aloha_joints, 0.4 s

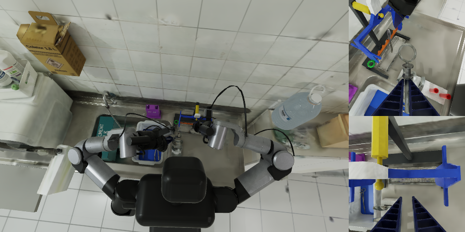R joints -101 -80 61 -129 -93 79 -5, 372 -137 359, 47 15 -87, -6 -98 -20, 19. L joints -70 71 -17 -138 102 75 70, 279 24 420, 25 -67 -70, -93 -36 1, 10. Camera 53 12 1326, 37 0 -93, 2 -100 1
[-1.220, 1.240, -0.298, -2.406, 1.788, 1.309, 1.220, 0.10, -1.770, -1.401, 1.070, -2.249, -1.621, 1.371, -0.091, 0.18]

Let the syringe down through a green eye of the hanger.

[-1.220, 1.240, -0.298, -2.406, 1.788, 1.309, 1.221, 0.00, -1.659, -1.325, 0.933, -2.012, -1.960, 1.397, -0.433, 0.17]
